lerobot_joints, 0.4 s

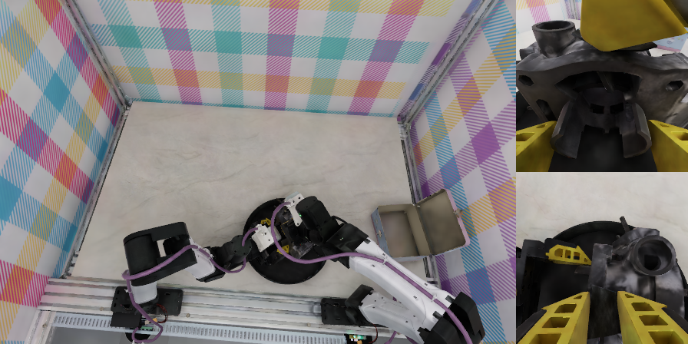R joints 44 62 43 -33 1 8, 218 -101 139, 45 41 -80, 60 -79 -7, 22. L joints -65 107 26 62 -9 -2, 201 -70 67, 53 -79 -32, -83 -55 -2, 75. Camera -90 -10 1000, 48 1 -88, 5 -100 1
{"right_j1.pos": 43.8, "right_j2.pos": 62.4, "right_j3.pos": 42.7, "right_j4.pos": -32.6, "right_j5.pos": 0.8, "right_j6.pos": 7.7, "right_grip.pos": 24, "left_j1.pos": -65.4, "left_j2.pos": 107.3, "left_j3.pos": 26.5, "left_j4.pos": 62.3, "left_j5.pos": -8.9, "left_j6.pos": -1.5, "left_grip.pos": 81}

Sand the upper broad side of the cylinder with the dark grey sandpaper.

{"right_j1.pos": 40.0, "right_j2.pos": 61.3, "right_j3.pos": 41.0, "right_j4.pos": -31.6, "right_j5.pos": 1.6, "right_j6.pos": 6.9, "right_grip.pos": 18, "left_j1.pos": -65.4, "left_j2.pos": 107.3, "left_j3.pos": 26.5, "left_j4.pos": 62.3, "left_j5.pos": -8.9, "left_j6.pos": -1.5, "left_grip.pos": 75}
